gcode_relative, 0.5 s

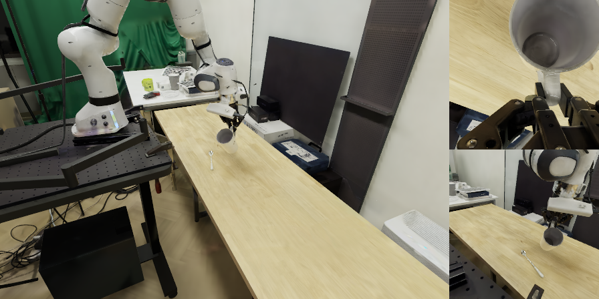R 523 -160 169, 21 16 -96, -48 88 4, 18. Camera -55 -1130 685, 42 76 -49, 88 -48 0

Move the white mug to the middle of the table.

G91 G1 X1.0 Y36.0 Z-1.3 A8.0 B-12.0 C12.9 S0.0
